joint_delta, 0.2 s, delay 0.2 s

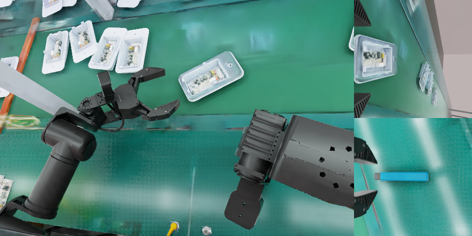R joints -40 -70 60 -142 38 0 93, 312 -196 86, 22 -8 -97, 34 94 0, 48. L joints -8 29 -17 -99 16 18 -43, 498 50 70, 47 -82 -32, -87 -50 0, 108. Camera 156 -204 712, 33 33 -88, 11 -94 -32

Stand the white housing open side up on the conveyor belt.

R500500500500500500500501 L500501501497501500500501
